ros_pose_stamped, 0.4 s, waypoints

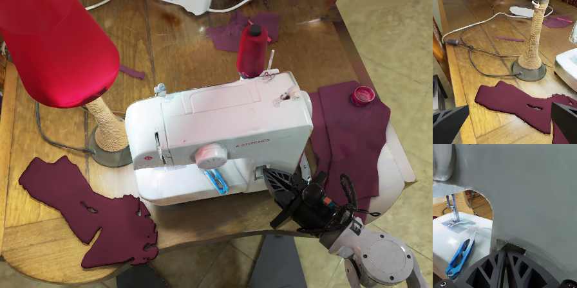R 315 -141 155, 82 53 -20, 54 -84 1, 0. L 259 412 274, 75 -33 -57, -39 -92 1, 90. Camera 106 3 796, 42 -8 -91, -18 -98 0
right_pose: {position: {x: 0.3154, y: -0.1407, z: 0.1546}, orientation: {x: -0.743, y: -0.222, z: -0.606, w: 0.176}}
right_gripper: {position: 0.0000}
left_pose: {position: {x: 0.2589, y: 0.4123, z: 0.2735}, orientation: {x: 0.868, y: -0.175, z: 0.454, w: 0.097}}
left_gripper: {position: 0.0898}

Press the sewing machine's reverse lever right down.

right_pose: {position: {x: 0.3158, y: -0.1418, z: 0.1374}, orientation: {x: -0.747, y: -0.221, z: -0.602, w: 0.175}}
